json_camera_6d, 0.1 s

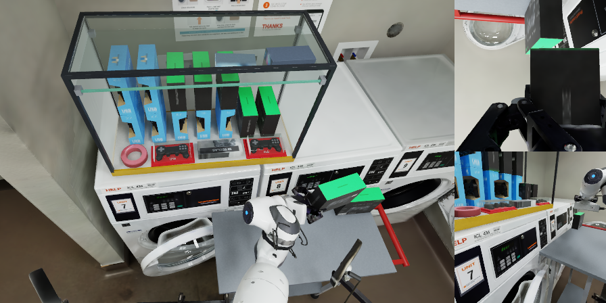R 345 191 1066, 82 1 57, -34 -79 50, 60. Camera 1028, 7 -58 -81
{"arm": {"position": [0.345, 0.191, 1.066], "rotation": [-0.453, 0.607, 0.653, -0.339, -0.795, 0.504], "gripper": 0.060}}

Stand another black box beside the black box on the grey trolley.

{"arm": {"position": [0.399, 0.224, 1.090], "rotation": [-0.440, 0.580, 0.686, -0.198, -0.808, 0.555], "gripper": 0.020}}
